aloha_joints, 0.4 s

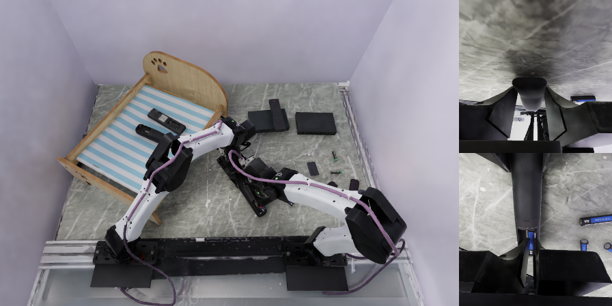R joints 47 77 40 -32 6 15, 175 -129 46, 32 19 -93, 52 -86 1, 7. L joints -46 140 114 -68 13 -77, 260 -69 16, -21 -13 -97, 52 -85 0, 41. Camera -168 -15 958, 50 -1 -86, 1 -100 2
[-0.796, 2.450, 1.998, -1.180, 0.234, -1.343, 0.47, 0.824, 1.346, 0.698, -0.562, 0.110, 0.257, 0.08]

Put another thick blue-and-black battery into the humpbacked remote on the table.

[-0.796, 2.450, 1.998, -1.180, 0.235, -1.343, 0.00, 0.553, 1.151, 0.723, -0.745, -0.057, -0.092, 0.47]
